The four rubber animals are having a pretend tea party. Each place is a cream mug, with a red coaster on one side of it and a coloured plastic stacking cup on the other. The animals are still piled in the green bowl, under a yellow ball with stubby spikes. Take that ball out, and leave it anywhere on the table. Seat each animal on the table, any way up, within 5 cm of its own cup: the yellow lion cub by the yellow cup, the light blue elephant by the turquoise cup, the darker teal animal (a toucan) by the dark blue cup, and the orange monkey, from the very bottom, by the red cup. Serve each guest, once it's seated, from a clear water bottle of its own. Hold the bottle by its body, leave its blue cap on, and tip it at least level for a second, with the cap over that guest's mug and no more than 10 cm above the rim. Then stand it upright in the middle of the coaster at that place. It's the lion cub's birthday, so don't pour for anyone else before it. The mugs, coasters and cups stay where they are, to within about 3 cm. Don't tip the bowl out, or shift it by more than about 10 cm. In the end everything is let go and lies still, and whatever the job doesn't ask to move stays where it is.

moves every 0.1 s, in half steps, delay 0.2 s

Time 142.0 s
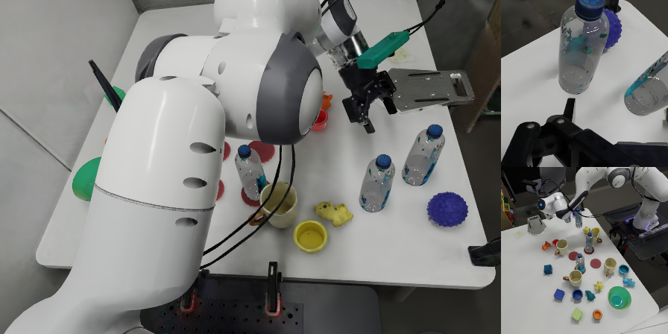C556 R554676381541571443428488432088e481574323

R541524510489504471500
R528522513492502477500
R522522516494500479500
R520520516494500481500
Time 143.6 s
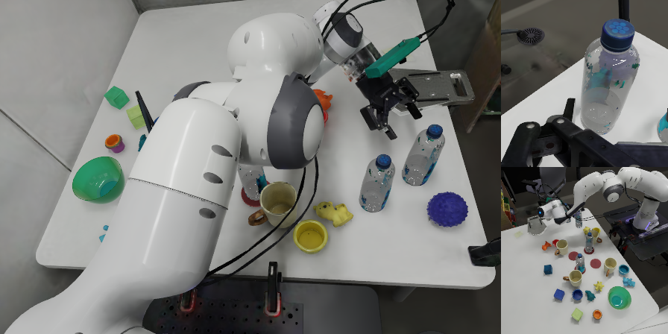C556 R567680378551557435422498438088e482594326

R503504512
R505496508
R506492503
R504494502
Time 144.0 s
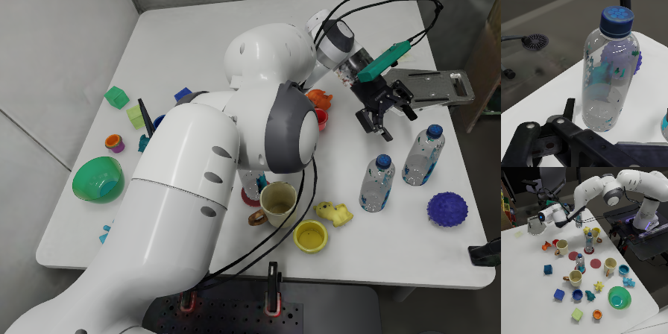C556 R566683380554553435423500436088e480598327

hold
hold
R500502496
R498502496
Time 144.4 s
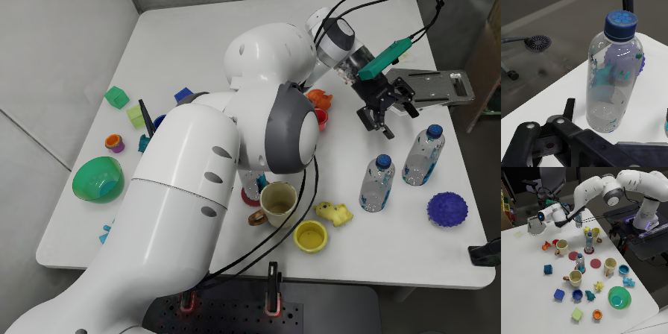C556 R567681380555553435423502436088e480598327

R498502498
R496502498
R496502498
R496502498
R496502498
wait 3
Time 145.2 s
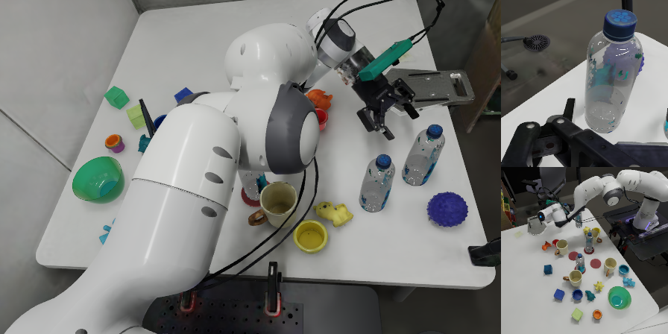C556 R567682380554553435423501436088e480598327

hold
hold
hold
hold
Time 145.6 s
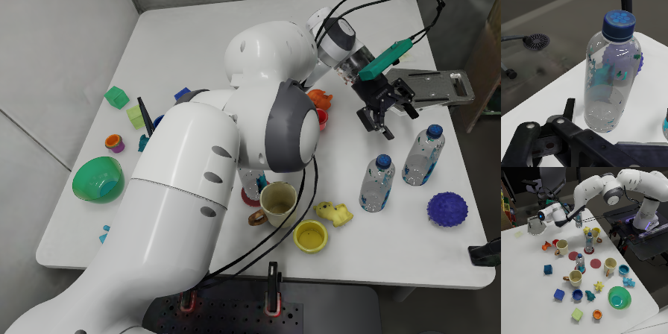C556 R567682380554554435423501436088e481597327

hold
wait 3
R518516484
R535532466
R545540453
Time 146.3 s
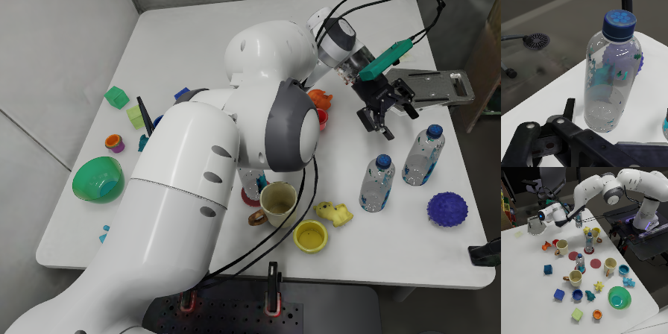C556 R567682380554554435423500436088e481596326

R542534456
R538524460
R529516467
R523512473
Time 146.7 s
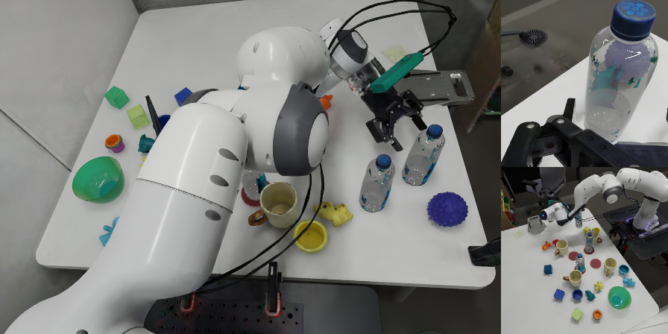C556 R572688374553556436423499436088e484596325

R522508476
R520506480
R518502482
R518500484
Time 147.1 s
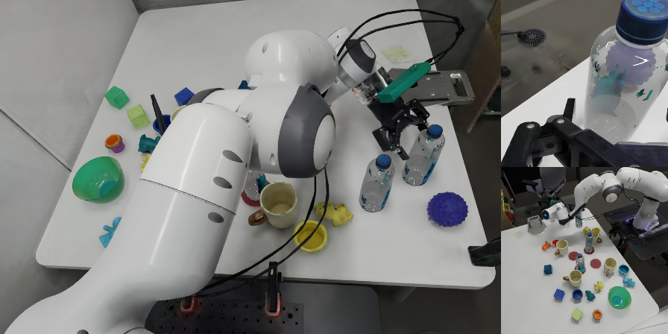C556 R575692370552556436423499436088e485596324

R518500484
R518500484
R519500486
R515498488
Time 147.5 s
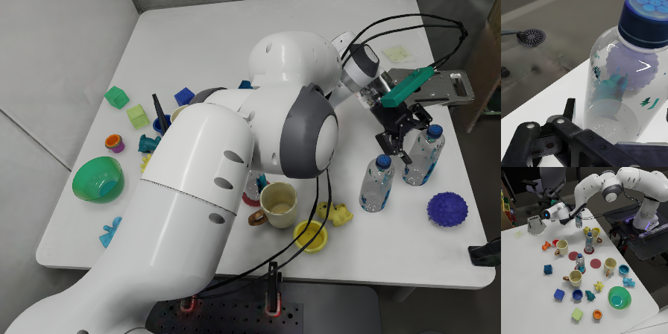C556 R577693368552556436423499436088e486595324

R513496493
R510492497
R510492497
R510492499
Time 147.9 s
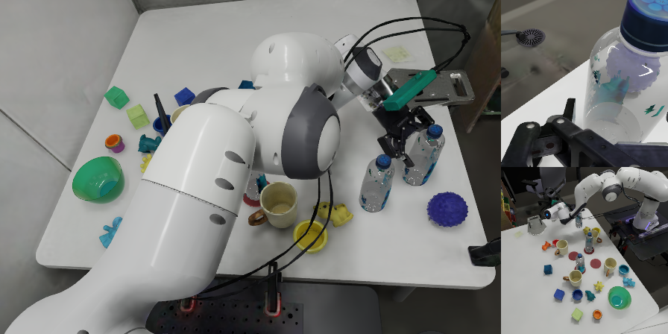C556 R577694367552556435423499436088e487595324

R510492497
R508492497
R504494500
R500496500
hold
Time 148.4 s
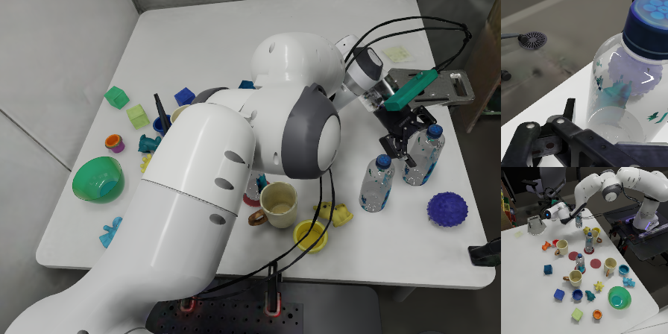C556 R579694366553555436423500436088e487595324

hold
hold
hold
hold
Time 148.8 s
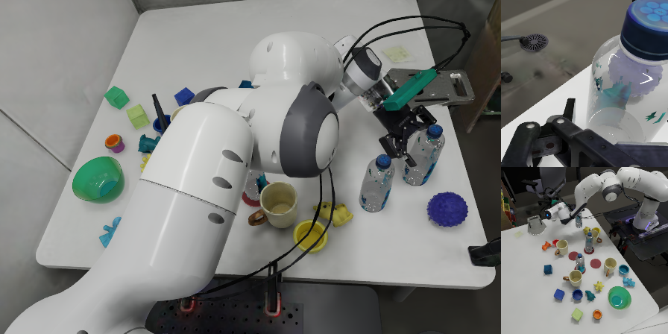C556 R579693366554554435423501436088e486595324

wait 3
R500500500500502502460
R500500500500502502460
R500500500500502502460
R500502500500502502460
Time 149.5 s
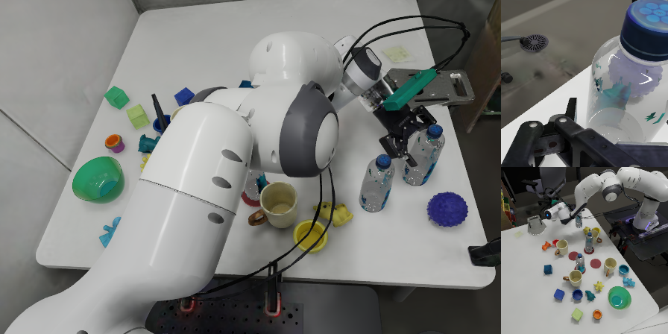C556 R579693366554554435423501436080e486595324

R500502500500502502460
R500502500500502502460
R500502500500502502460
R500502500500500502460
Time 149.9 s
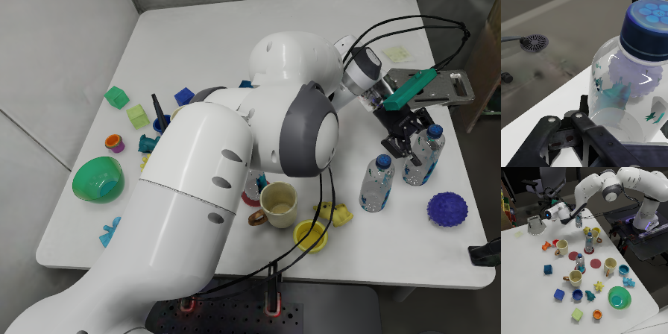C556 R579693366554554435423501436064e486595324

hold
R498502502
R498502502
R498502502
R498502502
R498502502
R498502502
R496502502
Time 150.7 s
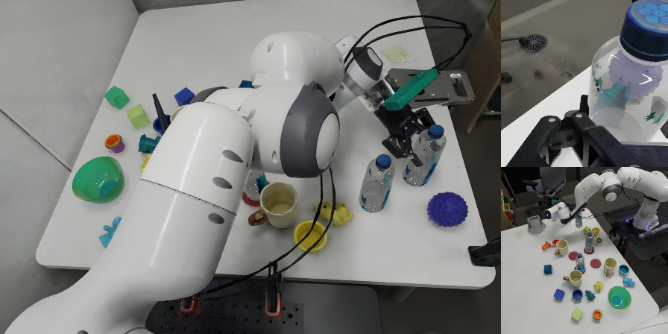C556 R579693366554554435423501436064e487595324

R498502502
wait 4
R498484500
R498466500
R493448507504504496490
R491430511507508493490
R476420523518516484490
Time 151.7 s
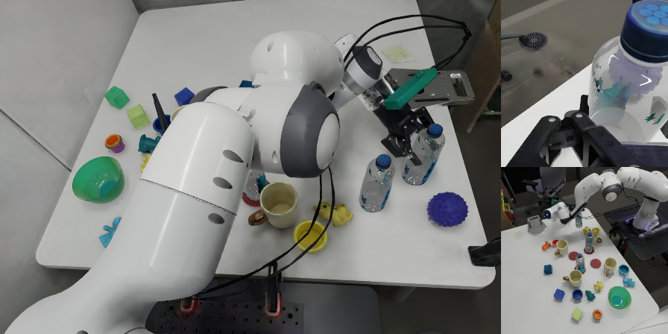C556 R579693367554555436423500436064e486594324

R463416532526524475490
R452418537531528469490
R444424538533532466490
R443428536535532466490
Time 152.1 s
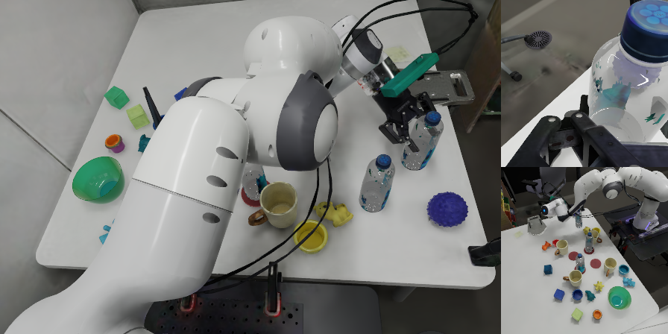C556 R577685373553559439419512442064e485590324

R445432534535534466490
R449434533535534464490
R449436531535534464490
R449440533534534462490
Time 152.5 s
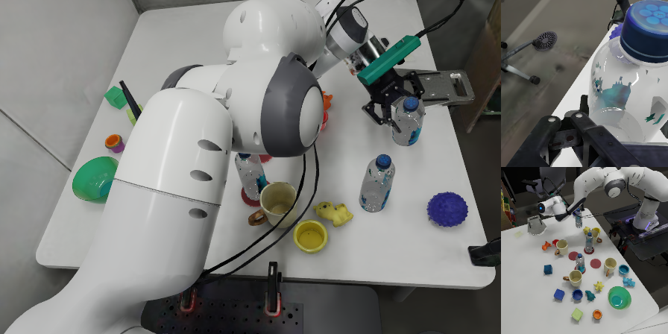C556 R568677383552564443415533459064e481584325

R449444533534534462490
R447448534534532462490
R447452534534532460490
R445458536534532460490
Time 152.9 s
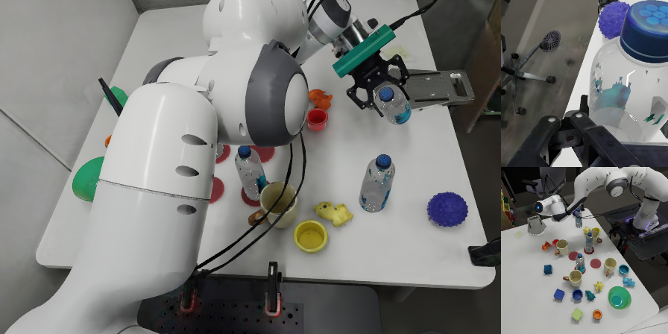C556 R560672392554567448417552480064e477581326

R443464536534532460490
R442472538534532460490
R442478542536530460490
R444484542538530458490
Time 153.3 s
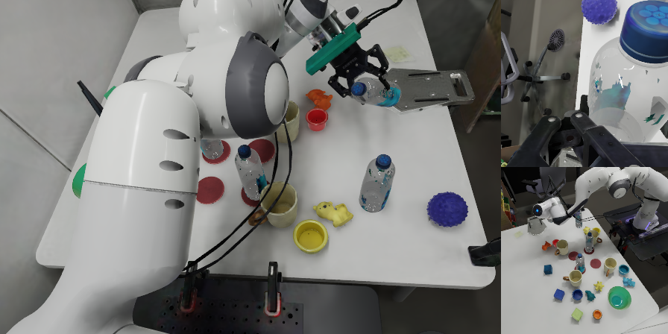C556 R550669401557567453425566503064e471580328

R446488544538528458490
R450498541540526458490
R454508541540526458490
R458516539542524457490
